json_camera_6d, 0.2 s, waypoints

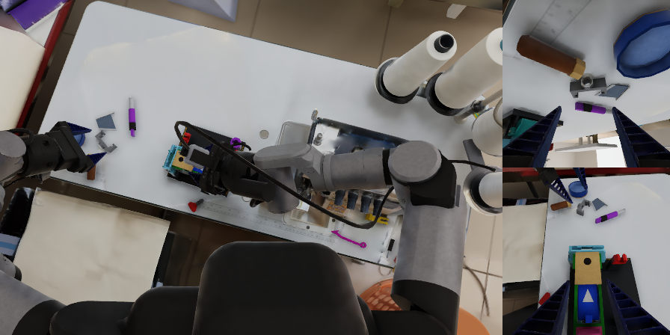R -136 -11 1050, -70 -12 70, 32 -93 16, 50. L -407 -64 1132, 37 -16 91, -56 -82 8, 71. Camera 1159, 0 -18 -98
{"right": {"position": [-0.136, -0.011, 1.050], "rotation": [-0.635, -0.339, -0.695, 0.321, -0.933, 0.161], "gripper": 0.050}, "left": {"position": [-0.407, -0.064, 1.132], "rotation": [-0.738, 0.546, 0.396, -0.565, -0.821, 0.080], "gripper": 0.071}}

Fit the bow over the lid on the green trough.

{"right": {"position": [-0.136, -0.011, 1.050], "rotation": [-0.635, -0.339, -0.695, 0.322, -0.933, 0.161], "gripper": 0.051}, "left": {"position": [-0.409, -0.063, 1.136], "rotation": [-0.718, 0.580, 0.384, -0.594, -0.799, 0.095], "gripper": 0.072}}
